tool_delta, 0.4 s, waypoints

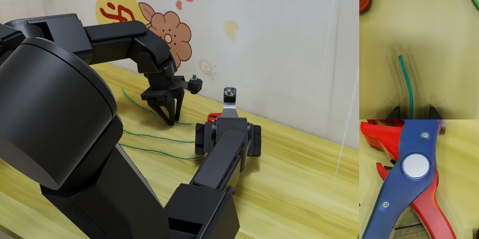R 105 719 933, 4 71 70, 100 0 -6, 92. L -17 723 1036, 26 95 -15, -50 0 -87, 21. Camera 736, 0 57 82, 100 0 0

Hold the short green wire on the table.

R501500500500501500480 L500502502500501501479
